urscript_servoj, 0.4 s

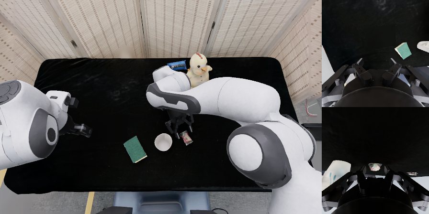R joints -8 56 36 -90 -29 83 -35, 448 -103 23, -66 -37 -65, 50 -87 -1, 61. L joints 26 -21 -16 -154 -8 133 -24, 384 323 209, 0 0 -100, -8 -100 0, 85. Camera 225 -7 843, 40 2 -92, 3 -100 -1
servoj([-0.1382, 0.9765, 0.6350, -1.5629, -0.5146, 1.4571, -0.6054]) # right
rq_move(72) # right
servoj([0.4551, -0.3712, -0.2744, -2.6828, -0.1382, 2.3205, -0.4140]) # left
rq_move(0) # left

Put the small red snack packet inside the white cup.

servoj([-0.1319, 0.9842, 0.6310, -1.5579, -0.5192, 1.4699, -0.5921]) # right
rq_move(73) # right
